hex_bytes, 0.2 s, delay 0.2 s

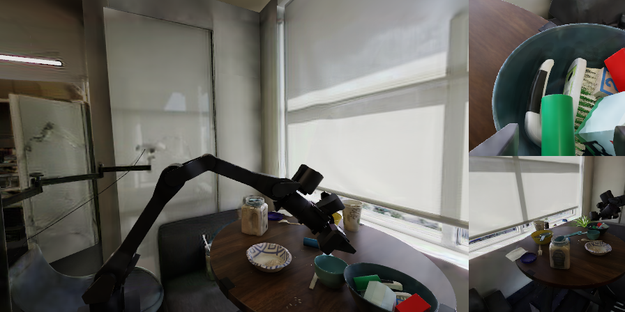R 286 268 500, 78 60 -18, -22 0 -97, 45. Camera 410, 0 7 100, 100 2 0

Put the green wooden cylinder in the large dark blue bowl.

8018067DD8008008007A8
